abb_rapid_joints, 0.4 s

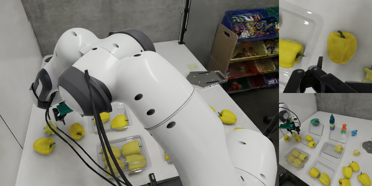R joints 41 52 -12 -88 15 138 3, 597 357 120, -1 0 -100, -34 94 0, 85. Camera -112 214 860, 73 -19 -66, -26 -97 0
MoveAbsJ [41.4,51.5,-12.4,-88.5,15.2,138.0,2.7], vmax, fine, tool0;
g_MoveTo 85.5;

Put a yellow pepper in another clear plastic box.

MoveAbsJ [41.0,58.5,-11.5,-85.3,16.1,142.1,3.7], vmax, fine, tool0;
g_MoveTo 85.8;
